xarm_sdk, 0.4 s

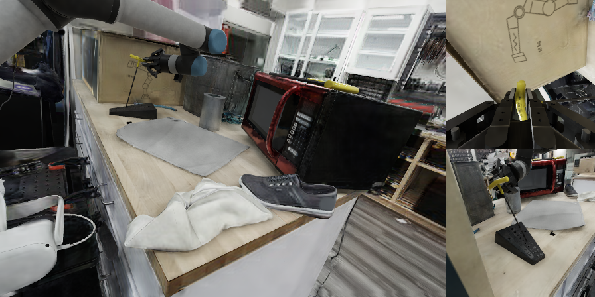R 591 453 235, -43 90 -11, -35 -27 -90, 14. Camera 240 -592 301, 61 70 -37, 79 -58 18
arm.set_servo_cartesian([590.8, 453.0, 235.2, -96.7, 25.3, 22.9])
arm.set_gripper_position(135)

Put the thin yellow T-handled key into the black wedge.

arm.set_servo_cartesian([591.7, 452.0, 230.2, -96.7, 25.1, 23.0])
arm.set_gripper_position(0)
